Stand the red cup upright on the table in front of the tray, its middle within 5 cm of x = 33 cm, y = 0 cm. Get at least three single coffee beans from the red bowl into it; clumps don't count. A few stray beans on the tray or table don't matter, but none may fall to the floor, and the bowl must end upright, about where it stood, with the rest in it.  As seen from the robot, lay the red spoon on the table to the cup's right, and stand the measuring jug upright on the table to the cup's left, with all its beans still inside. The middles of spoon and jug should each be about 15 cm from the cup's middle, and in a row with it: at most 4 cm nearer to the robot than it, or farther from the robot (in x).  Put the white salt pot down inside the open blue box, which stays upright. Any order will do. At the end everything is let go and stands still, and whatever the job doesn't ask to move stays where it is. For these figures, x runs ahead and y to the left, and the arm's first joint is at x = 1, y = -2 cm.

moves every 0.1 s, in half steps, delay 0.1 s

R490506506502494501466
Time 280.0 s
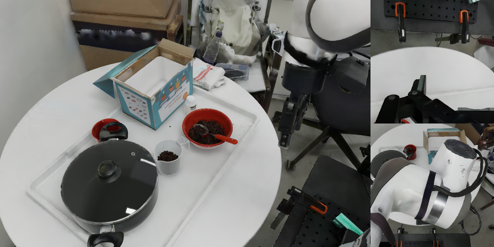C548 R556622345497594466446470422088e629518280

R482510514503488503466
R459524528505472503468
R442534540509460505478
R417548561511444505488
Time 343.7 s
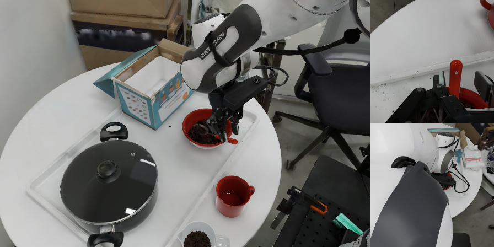C548 R535667384524593473425500433045e565526324

R502528509
R497518510
R495514511
R495514511
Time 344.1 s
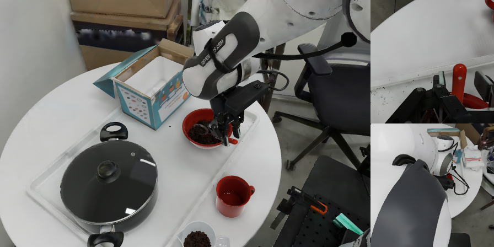C548 R536669383525593473426501433045e564527324

R495514511
R495514509
R495514509
R497510505
R497506505
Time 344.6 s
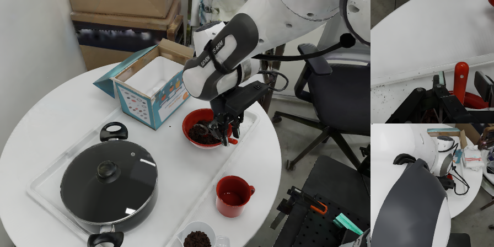C548 R536670384524593474426500432045e563527325

R497502505
R497498505
R497498505
R499498504
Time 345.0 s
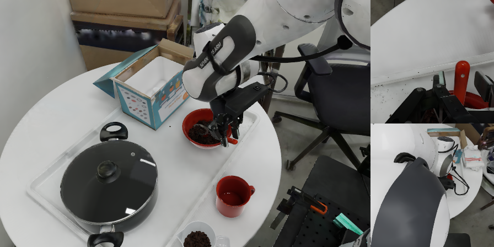C548 R535671384524594474426500432045e563528325

R500498500
hold
hold
hold
R502498499499500498460
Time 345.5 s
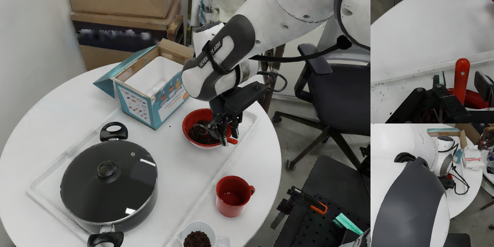C548 R535671385524594474426500432045e562528325

R502498499499500498460
R502498499499500498460
R502498499499500498469
R501498498498500499479
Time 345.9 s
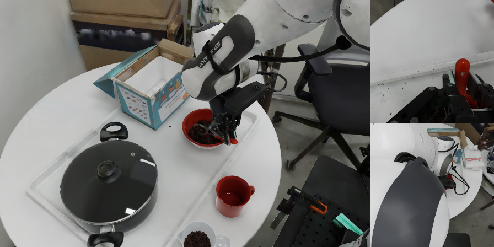C548 R535671385524593474426500432019e562528325

R500498500500500500484
R500498500500500500484
R500498500500500500484
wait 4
R502492499
R503484497
R506472493
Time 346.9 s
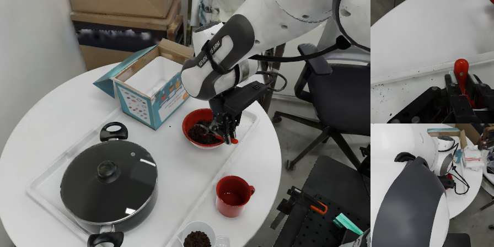C548 R535671385524593473426500432017e562528325

R507458489
R507442488
R510428486
R510428484
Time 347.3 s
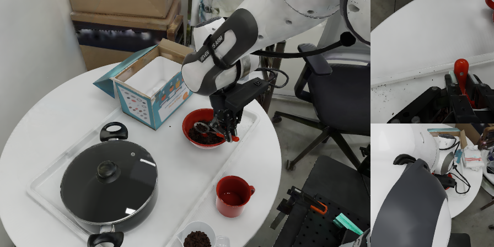C548 R536667385524593472426499432017e564526324

R512430485
R511446482
R511460482
R511476482
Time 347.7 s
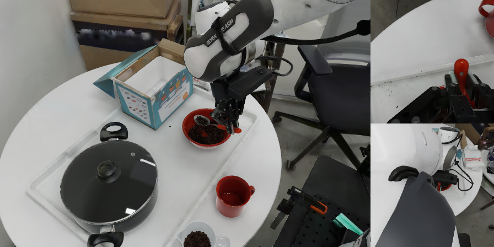C548 R536658385523593472427498432017e569523322

R511486482
R510492484505502497490
R510494486505502497490
R510492486505502497490
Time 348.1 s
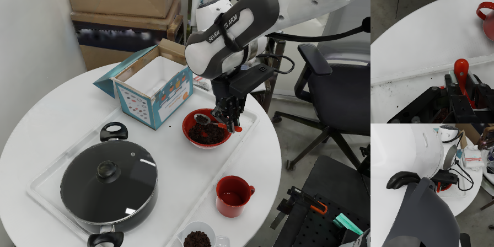C548 R536657384523593472427498432017e571522321

R509492488505502497490
R507492489
R504494493
hold
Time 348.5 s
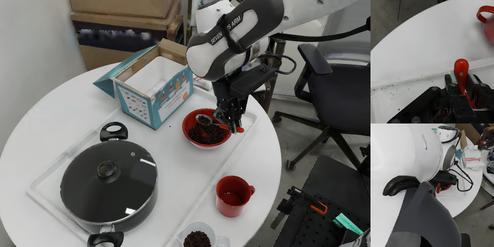C548 R537656383525593473427500432017e572521320

hold
R499504504
R498506506
R499506504
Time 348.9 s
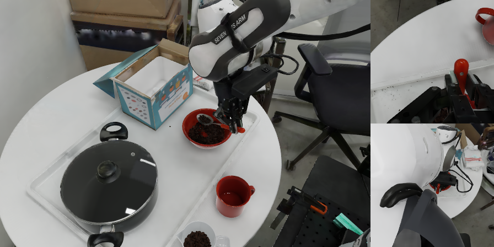C548 R537655382524593473426500432017e573520319

R497504503
R499504504
R499504504
R499504504
R499504504
R499504504
R499502504
hold
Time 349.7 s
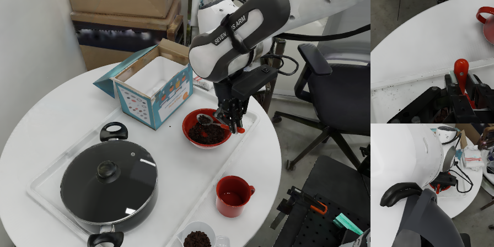C548 R537656382524593474426500432017e573520319

hold
R497498503
R497498503
R497498503
hold
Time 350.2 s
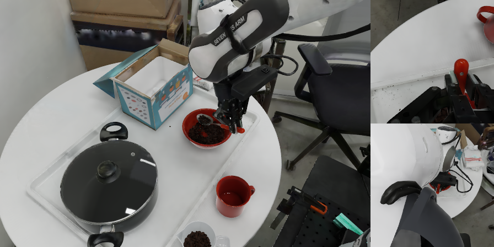C548 R537656382524593474426500432017e573520319

hold
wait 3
R503490495498496499490
R508482492498494499490
R518466486498484499490
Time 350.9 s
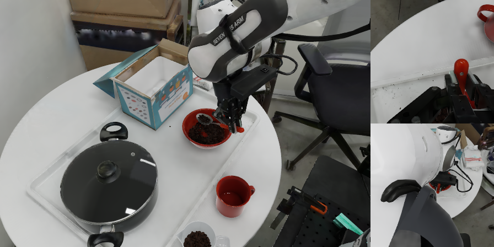C548 R537656383524593474427500432017e573520319

R526450480498476499490
R536444472498466501490
R545444462497458503490
R556460453497448505490
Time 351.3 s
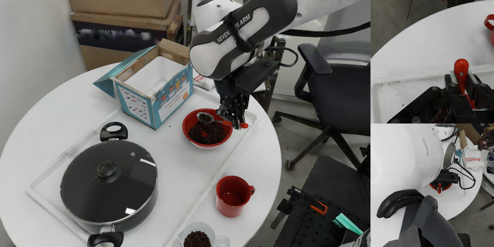C548 R540652383529593477435502424017e576519318

R564474447497440505490
R565486445497436505490
R558494447498432508490
R549498449497430510490
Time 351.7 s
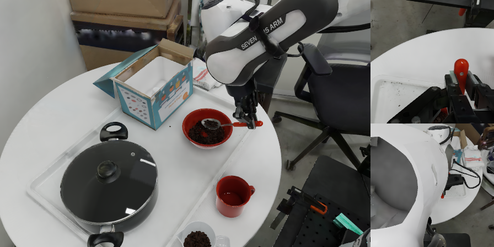C548 R549648380536592485458502409017e585515314

R540500451497428510490
R532500451497428510490
R525500453497428510490
R517500453497428510490
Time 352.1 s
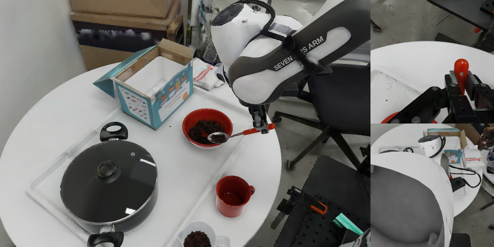C548 R555648376540592497491501400017e594513309

R512502454497428510490
R505502452497428510490
R501504449495430509490
R497506443495434509490
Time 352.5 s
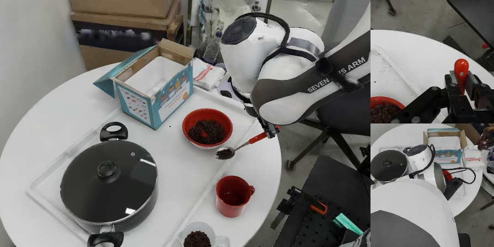C548 R558649373538592510524500403017e602512306

R493508440495440509490
R493512440498448508490
R491514440498454508490
R492512446493464502490
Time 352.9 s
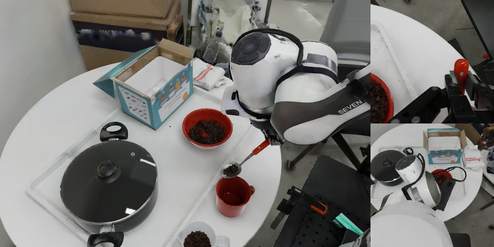C548 R558650368534592518549499413017e608512303

R490508454486472496490
R487502470479480486490
R487500478472488474490
R484500490468494466490
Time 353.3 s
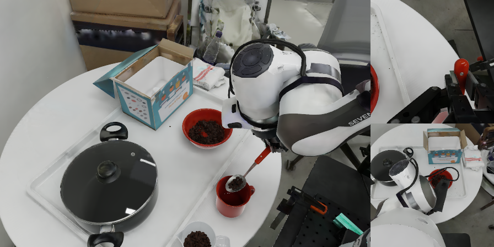C548 R558651363536592518559492420017e608512302

R479502501465496460490
R476506506464496455490
R475510508463496453490
R472512511461496452490
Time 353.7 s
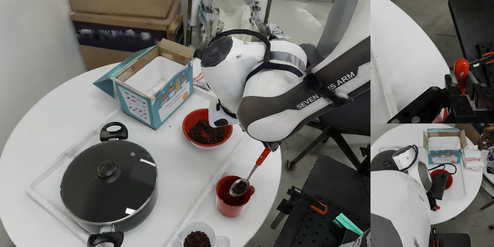C548 R557649363552585505557470423017e594513307

R470514513461498452490
R470514513462498455490
R468514512464498457490
R471514509469498463490
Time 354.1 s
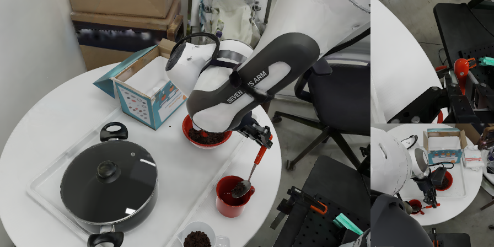C548 R554650365570571492548446431017e573519312

R473512507471500469490
R479510503477502477490
R484506500481502485490
R488502497486502492490
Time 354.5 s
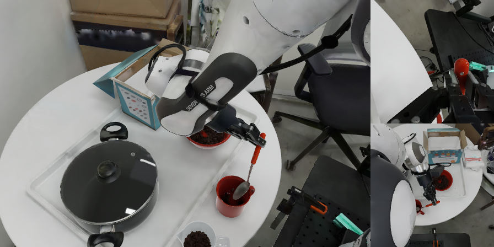C548 R552651367580558487538432437017e558527316

R491500494488504499490
R494498490489504501490
R497498489491504502490
R497498489491504502490
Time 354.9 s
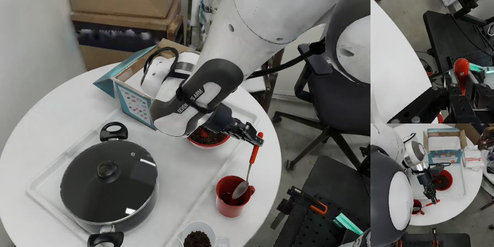C548 R551652368582555485536430439017e554530317

R496500491493502502490
R498500493
R499500496
hold
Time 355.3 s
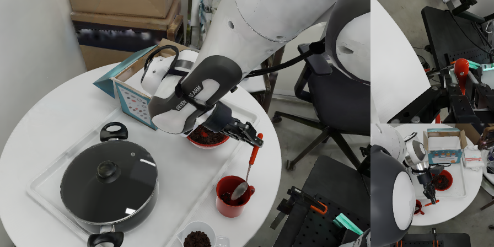C548 R550651367581555482536428441017e555530318

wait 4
R506496502503502505490
R512494503503504511490
R523488508508506525490
R536484512510508538490
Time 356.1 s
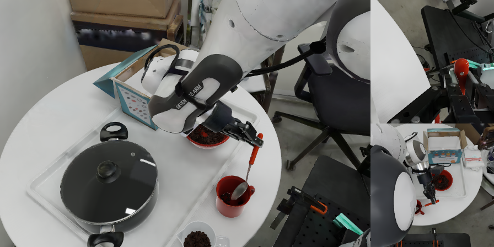C548 R550651367581556482537428441017e556529318

R555490525517512554490
R573494538520514565490
R586510558522514572490
R595524571523512577490
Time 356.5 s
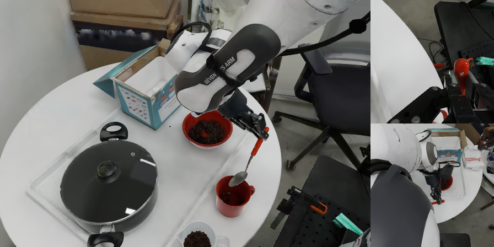C548 R556651374565574481546442433017e569522317

R584556558524512579490
R568584539525510577490
R539616500524510573490
R512640470521510568490
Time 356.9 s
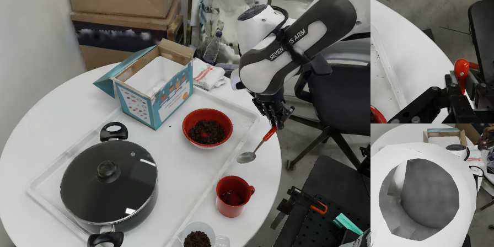C548 R568659386531594487557471423017e586516317

R499634458518508555490
R501624465516506542490
R508602479513504522490
R513584491511502511490
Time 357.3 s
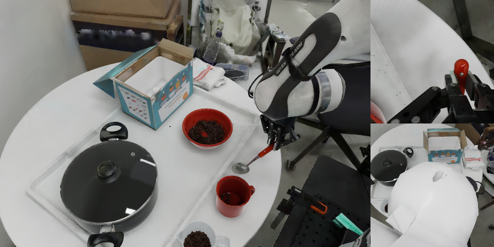C548 R567676381499600493558495418017e584518322

R515562498507500504490
R514546504506498500490
R512530509507498498490
R509522513507498498490
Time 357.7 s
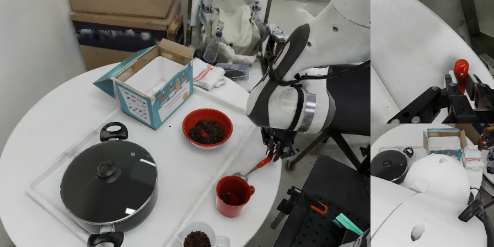C548 R568686379495600495557498418017e579523330

R510514511505498497490
R512510509
R514506510
R512504507
